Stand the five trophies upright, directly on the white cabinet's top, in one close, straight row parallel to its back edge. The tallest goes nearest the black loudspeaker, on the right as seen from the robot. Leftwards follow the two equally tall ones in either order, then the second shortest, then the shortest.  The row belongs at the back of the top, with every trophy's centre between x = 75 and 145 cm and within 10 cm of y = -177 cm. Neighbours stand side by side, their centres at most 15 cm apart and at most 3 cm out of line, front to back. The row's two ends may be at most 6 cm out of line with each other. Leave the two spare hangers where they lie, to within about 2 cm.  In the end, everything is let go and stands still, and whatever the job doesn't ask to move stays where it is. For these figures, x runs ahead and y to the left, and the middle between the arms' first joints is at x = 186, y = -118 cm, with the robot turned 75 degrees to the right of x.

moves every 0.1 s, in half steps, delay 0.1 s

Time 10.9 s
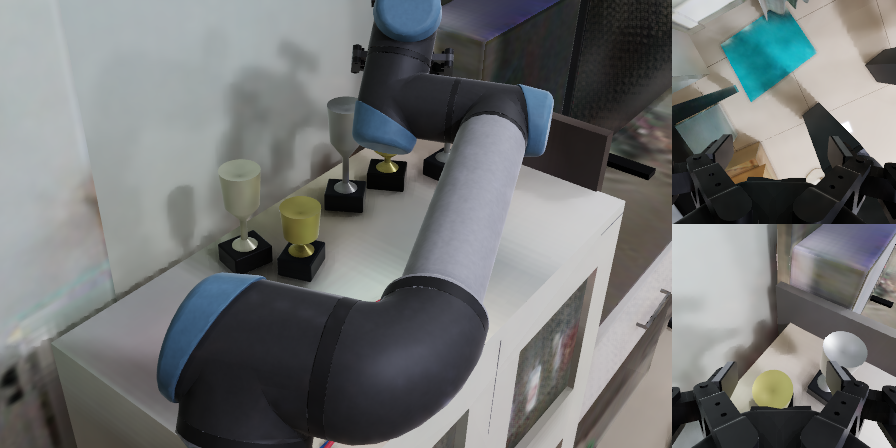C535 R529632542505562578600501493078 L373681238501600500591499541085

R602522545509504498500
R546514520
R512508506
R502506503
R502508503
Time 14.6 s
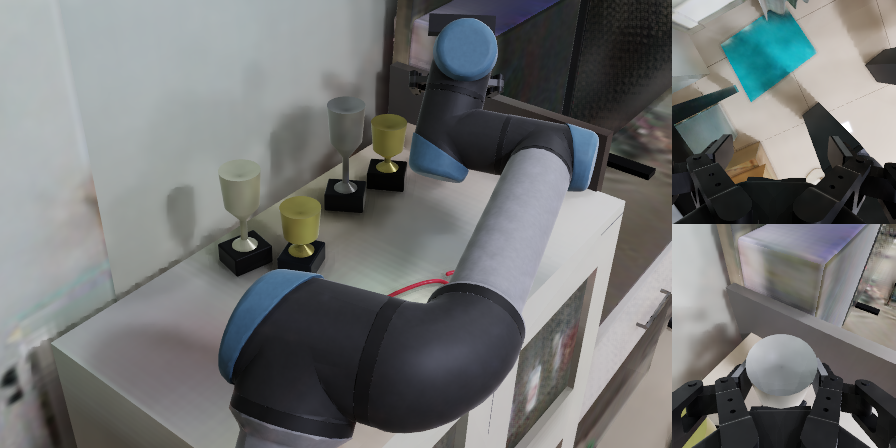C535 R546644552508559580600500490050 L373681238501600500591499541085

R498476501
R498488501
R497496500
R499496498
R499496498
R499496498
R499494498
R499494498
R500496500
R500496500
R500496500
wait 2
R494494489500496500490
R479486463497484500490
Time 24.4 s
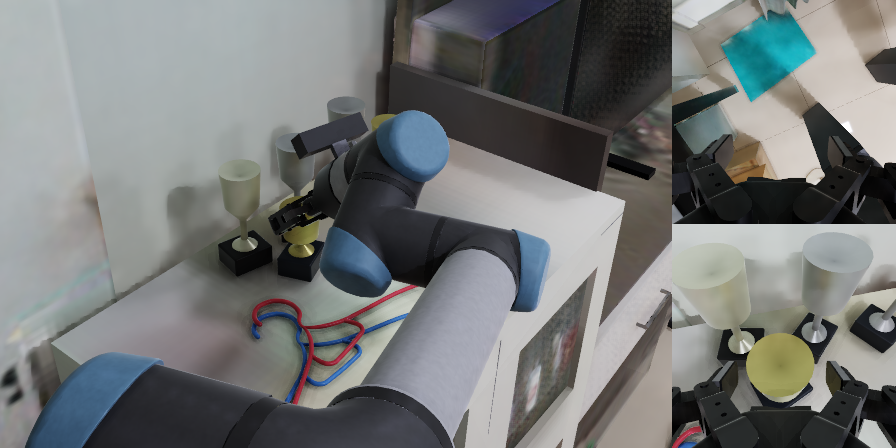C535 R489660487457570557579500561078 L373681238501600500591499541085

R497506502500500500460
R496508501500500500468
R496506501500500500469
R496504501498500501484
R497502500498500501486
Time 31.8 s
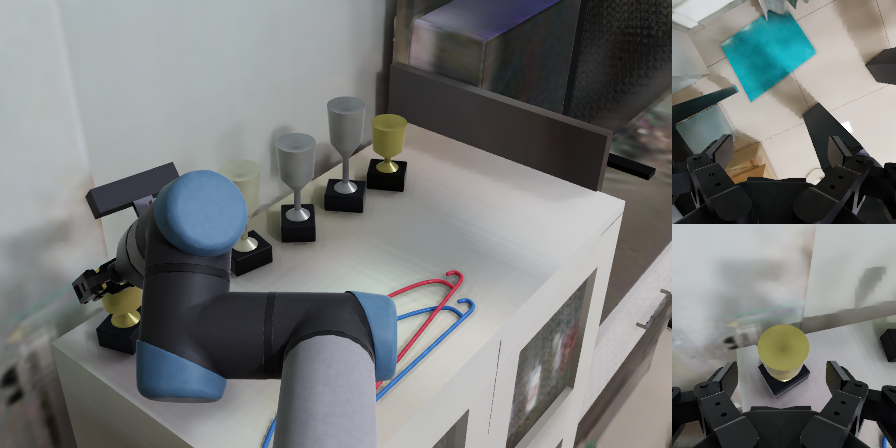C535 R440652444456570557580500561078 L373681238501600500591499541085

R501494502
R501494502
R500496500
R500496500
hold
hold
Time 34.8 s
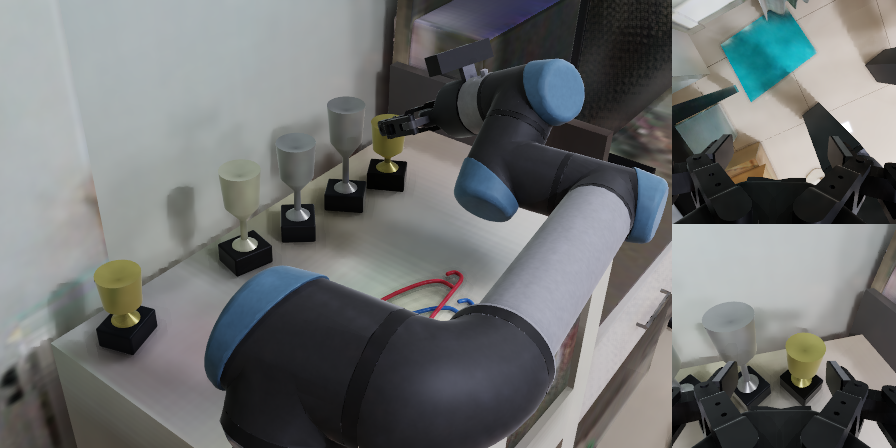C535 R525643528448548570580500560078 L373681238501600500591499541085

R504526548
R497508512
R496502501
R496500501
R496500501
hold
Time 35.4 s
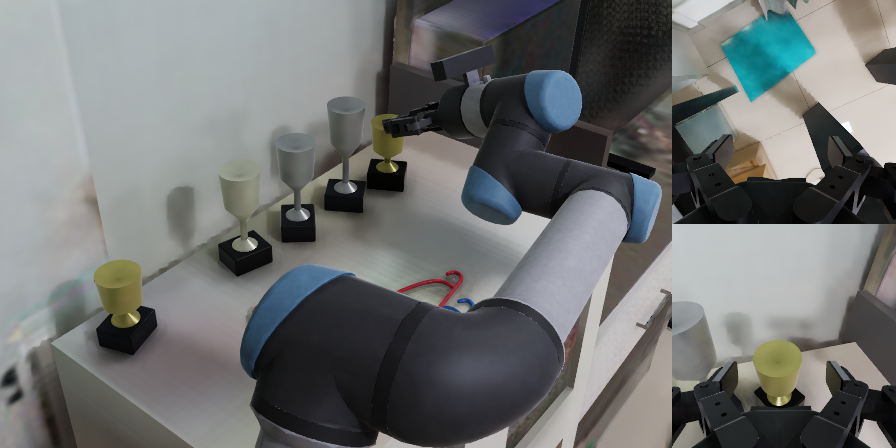C535 R526648537446545571580500560078 L373681238501600500591499541085

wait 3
R495508506
R491516512
R487524515
R487524515
R487524515
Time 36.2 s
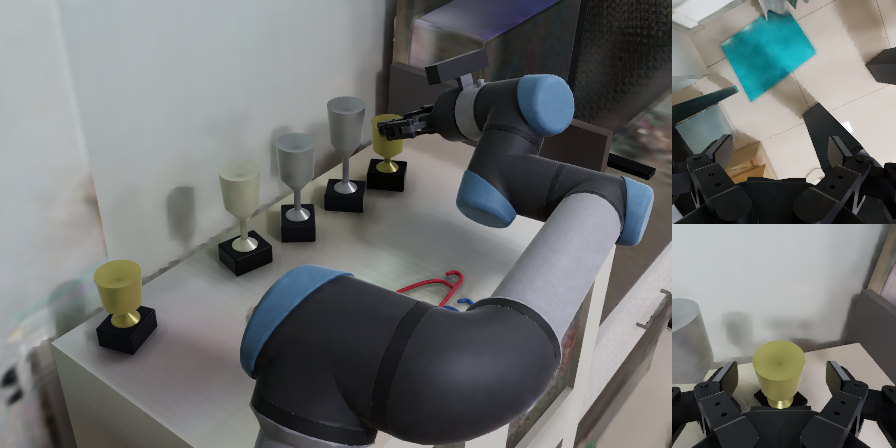C535 R524650539446545571580500561078 L373681238501600500591499541085

R487526515
R487526515
R487526515
R490524513
R491522512
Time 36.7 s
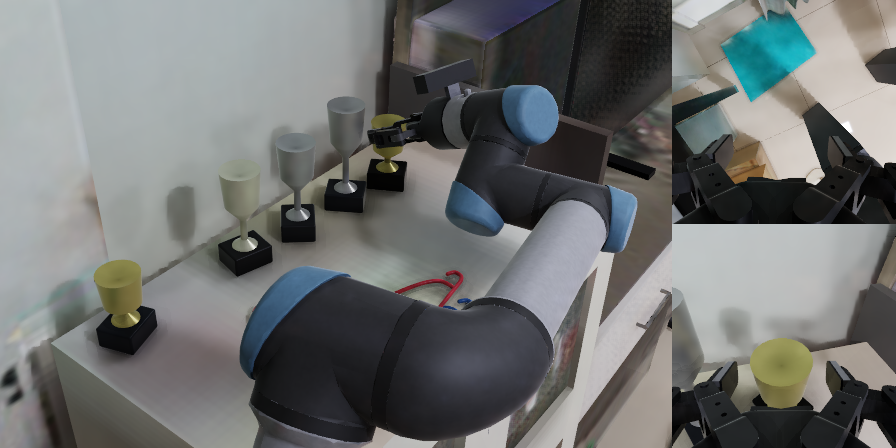C535 R521655542446545571580500561078 L373681238501600500591499541085

R494514509500500500489
R496510505500500500489
R500506503500500500460
R500506503500500500468
R500506503500500500469
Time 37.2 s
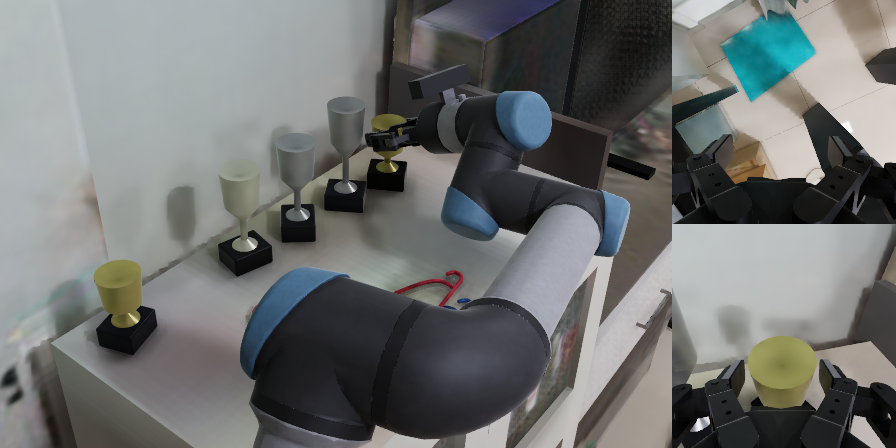C535 R520658543446545571579500561059 L373681238501600500591499541085

R500504503500500500484
R500504500499500498484
R500504500497500500484
R502494499
R503482498
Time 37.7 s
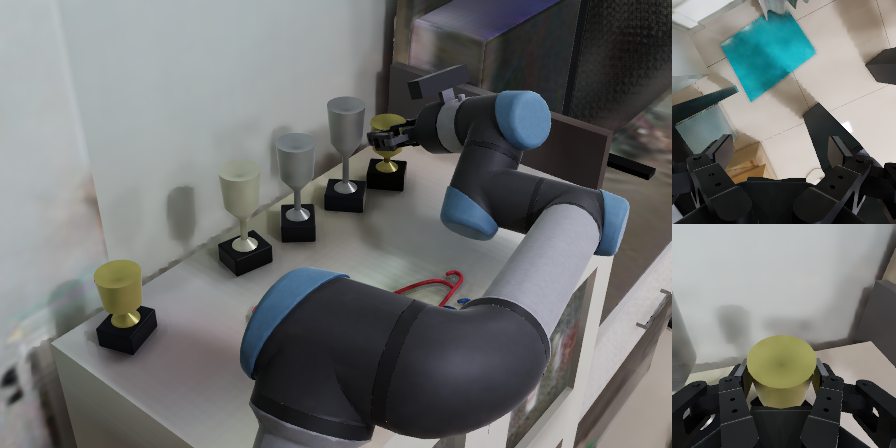C535 R520658544446545571579500561051 L373681238501600500591499541085

R507476492
R510472487
R515470483
R517470482
R517470482
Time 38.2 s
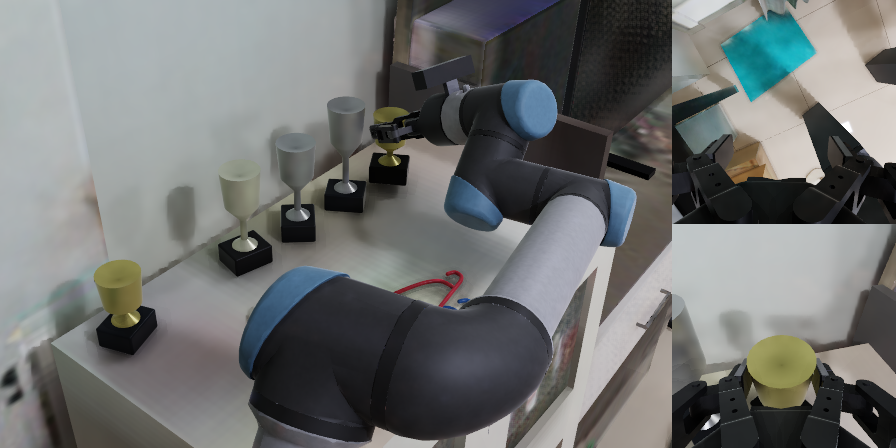C535 R521653542446546570579501561051 L373681238501600500591499541085

R515470481
R510478487
R507488492
R505494496
R505494496
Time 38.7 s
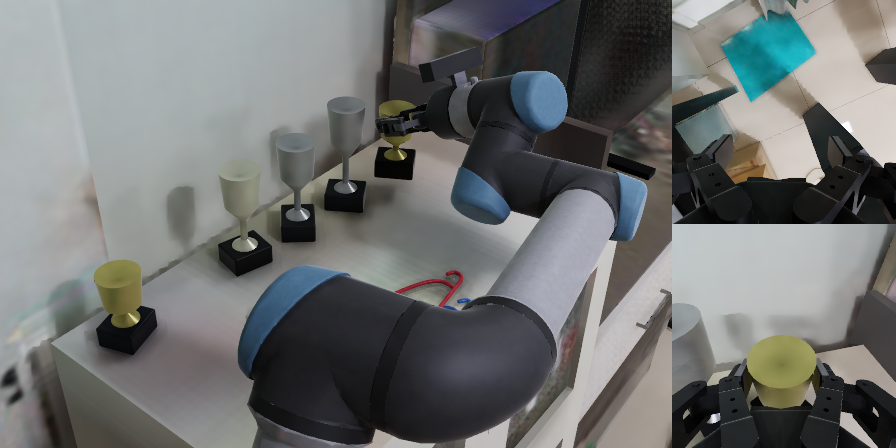C535 R523650539446546570579501561051 L373681238501600500591499541085

R505494496
R503494498
R503496498
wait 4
R500496490
R498488458
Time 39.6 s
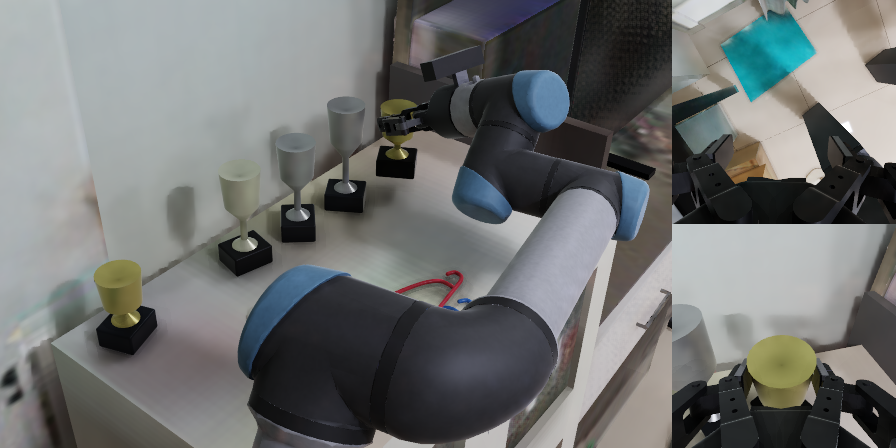C535 R523649539446546571579500561051 L373681238501600500591499541085

R494478416500498500490
R487472374500496500490
R477474344499494498490
R464482328500494500490
R457494329502494499490
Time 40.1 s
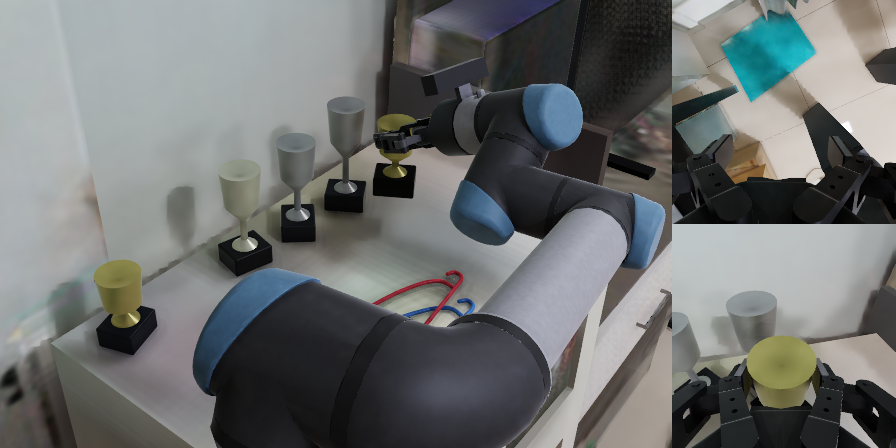C535 R520644515444546569578501563051 L373681238501600500591499541085

R455506346503494500490
R460512375
R472512421
R486506465
R497502492
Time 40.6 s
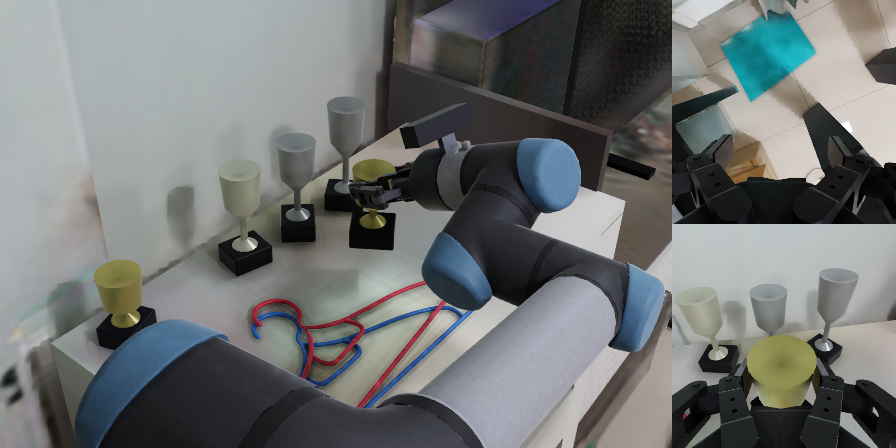C535 R512645486442546568576500565051 L373681238501600500591499541085

hold
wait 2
R465500494500498500490
R381498470497494500490
R283494434497488500490
R230494397499486498490
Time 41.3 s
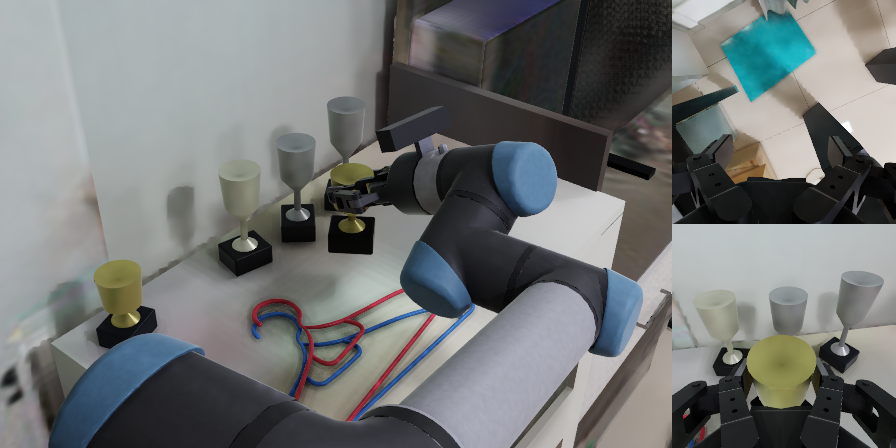C535 R499645482441546566574500567051 L373681238501600500591499541085

R249494382503488500490
R326498404501492502490
R420498451
R479500489
hold
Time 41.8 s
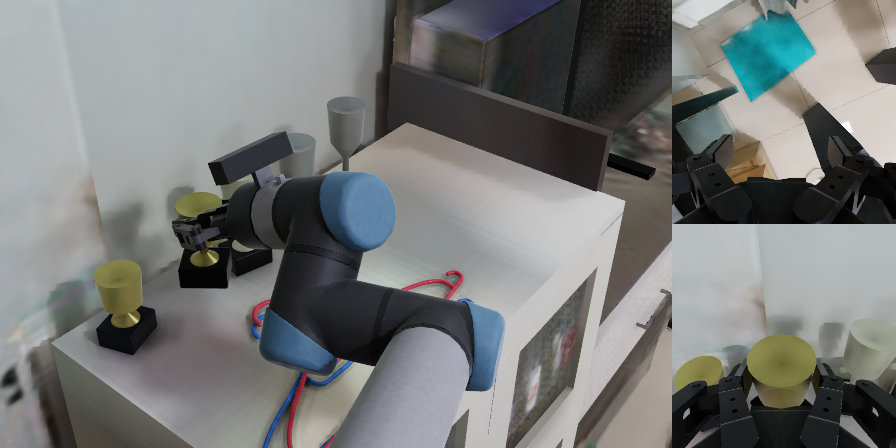C535 R459644464436545562569500572051 L373681238501600500591499541085

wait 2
R495510506
R489516511
R484522515
R482524516
R483526518
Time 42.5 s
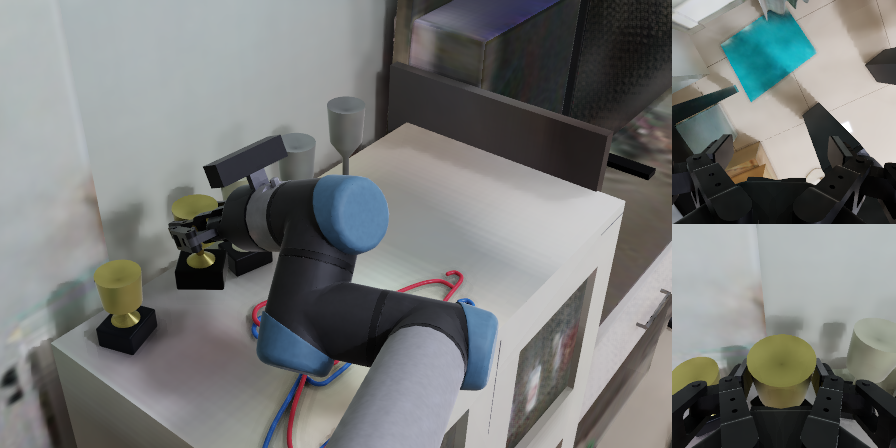C535 R457646466436545562570500572051 L373681238501600500591499541085

R483526518
R484526515
R484526515
R484526515
R484528515
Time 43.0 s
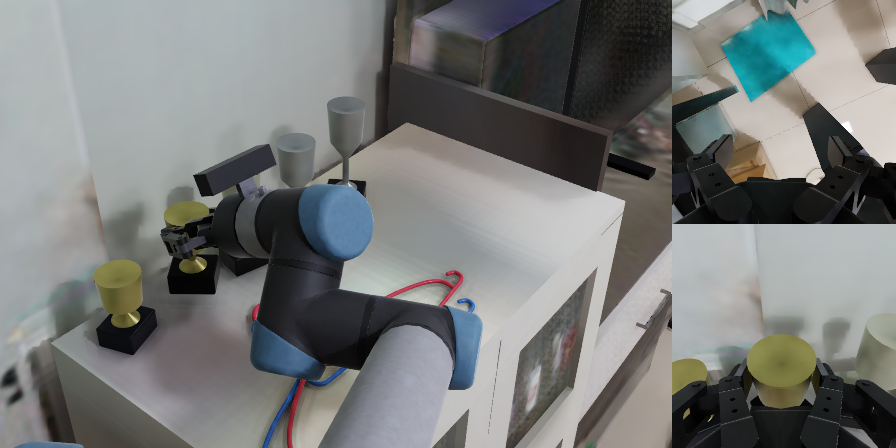C535 R453651469436545562570500572051 L373681238501600500591499541085

R486530511
R489532509
R494522505
R497516502
R500512500
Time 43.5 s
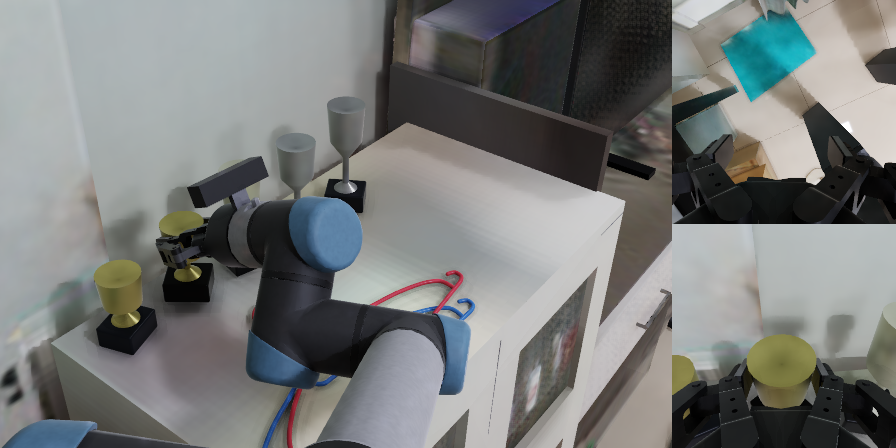C535 R451656471436545562570500572051 L373681238501600500591499541085

R500512500
R500508500
R500504500500500500519
R500504500500500500519
R502500499500500500519
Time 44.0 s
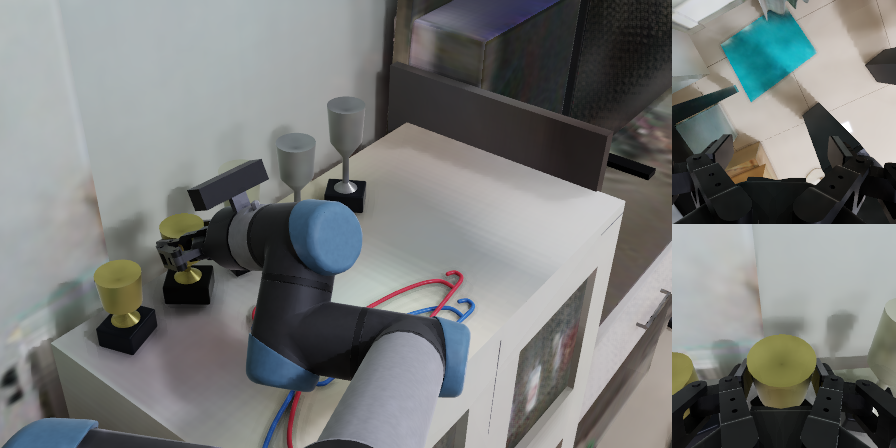C535 R451657471436545562569500572055 L373681238501600500591499541085

R503494498500500500511
R505486494
R508480491
R510474490
R511472491
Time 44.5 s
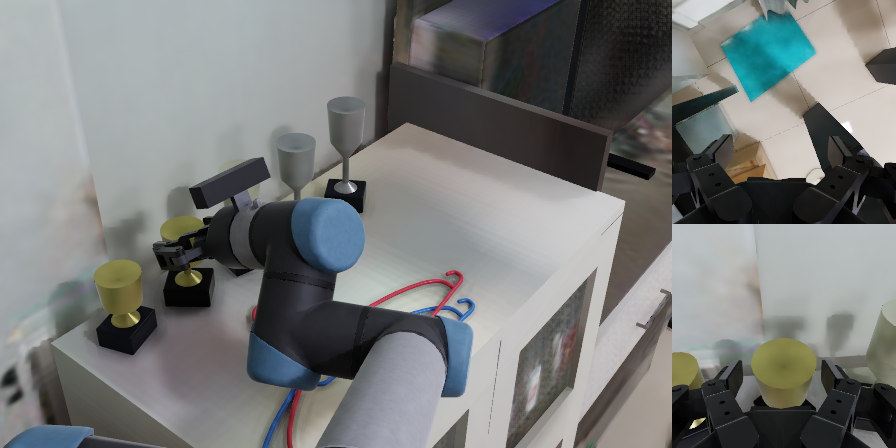C535 R452655470436546562569500572070 L373681238501600500591499541085

R511470491500500500508
R511472491500500500508
R511470491500500500508
R510472493
R506478495
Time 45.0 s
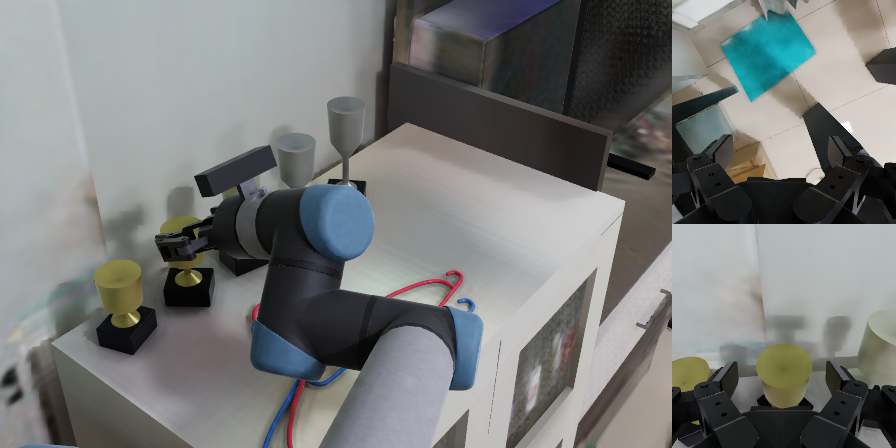C535 R454650468436546561569501572078 L373681238501600500591499541085

R503488498
R503492500
R503494500
R503494500
R500496500
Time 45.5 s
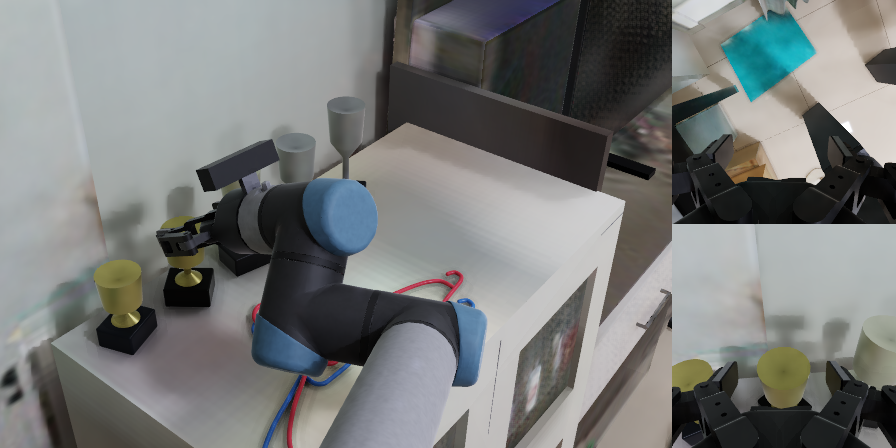C535 R455649468436546561569501572078 L373681238501600500591499541085

hold
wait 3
R506494498499504498500
R526480491494512495500
R550464480487520490500
R569448462481528485500
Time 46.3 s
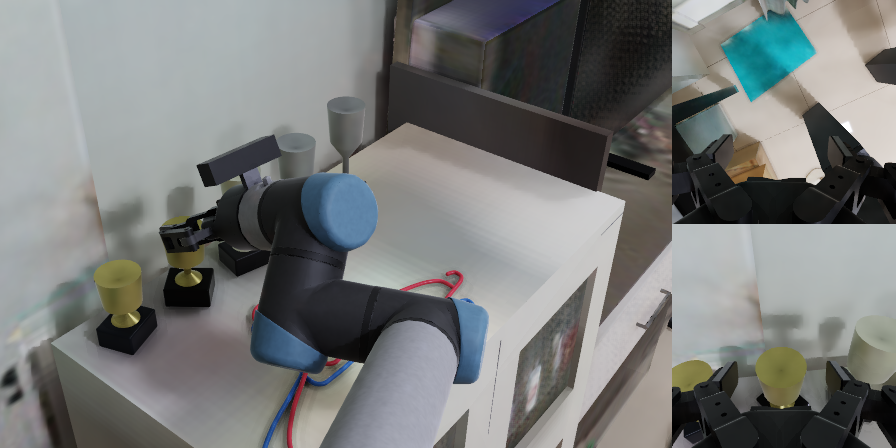C535 R457646467439548563572501569078 L373681238501600500591499541085

R580442444477534483500
R580440426477536483500
R574448419478534484500
R557458423482526486500
R537474446486518491500
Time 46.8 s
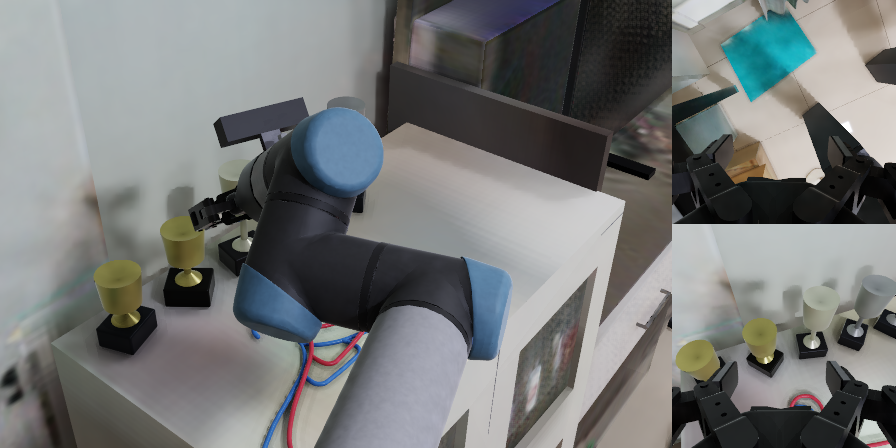C535 R474634452463566566587501549078 L373681238501600500591499541085

R516488475494508495500
R505498494
hold
hold
R500504500
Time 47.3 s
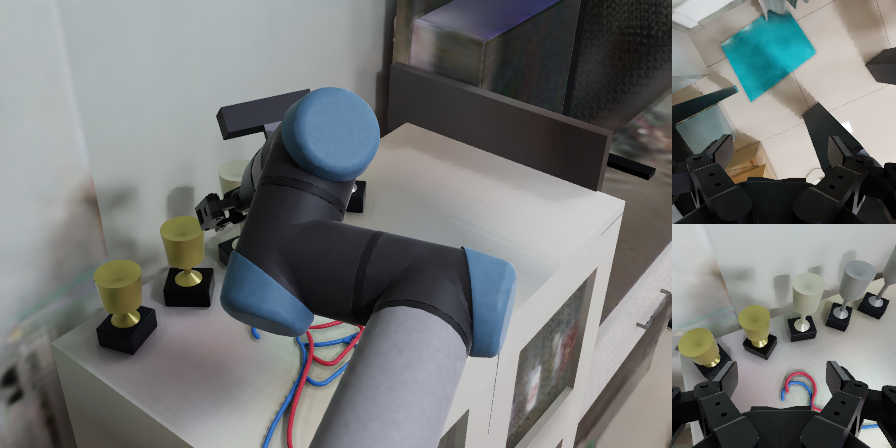C535 R477631447469570565590499544078 L373681238501600500591499541085

R500504500
R500504500
hold
hold
hold
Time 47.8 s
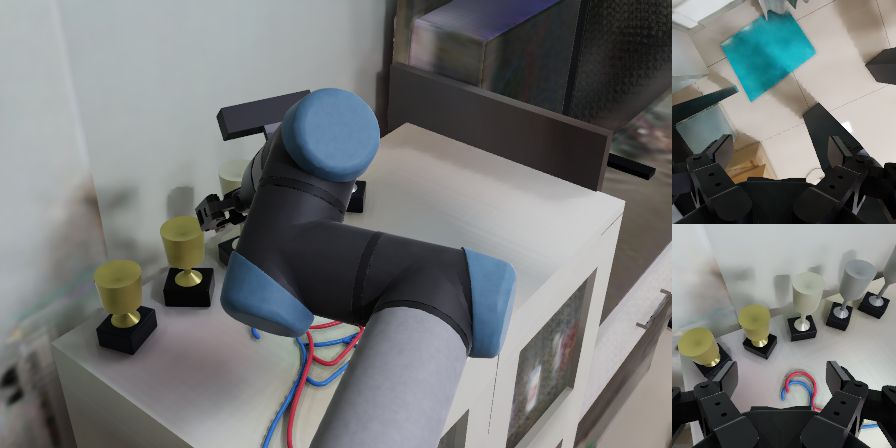C535 R477631447469570565590500544078 L373681238501600500591499541085

hold
hold
hold
hold
hold
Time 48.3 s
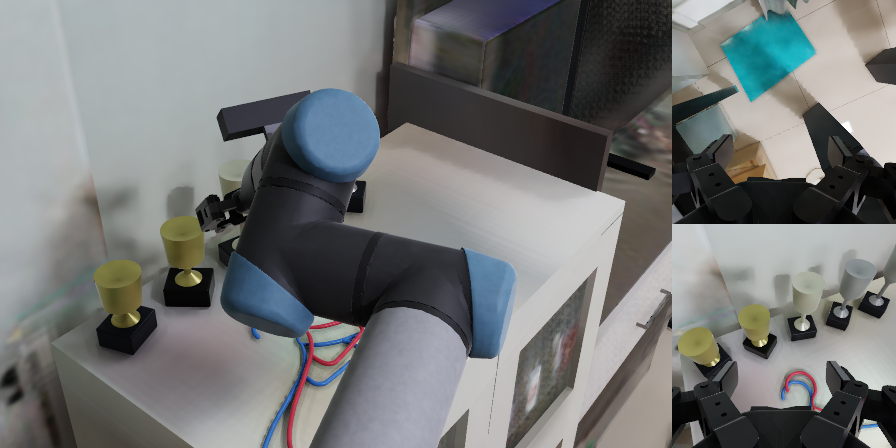C535 R477631447469570565590500544078 L373681238501600500591499541085

done
